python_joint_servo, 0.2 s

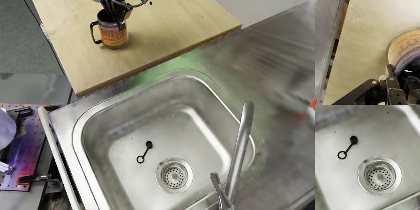R joints 30 -4 9 -134 -10 130 -4, 406 296 90, 11 -9 -99, -76 64 -14, 8. Camera 550 -322 610, -2 53 -85, 100 5 0
arm.servo_j([0.526, -0.071, 0.158, -2.333, -0.173, 2.274, -0.074])
arm.gripper.move(0.008)

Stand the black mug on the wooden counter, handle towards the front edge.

arm.servo_j([0.515, -0.045, 0.168, -2.313, -0.177, 2.279, -0.073])
arm.gripper.move(0.000)
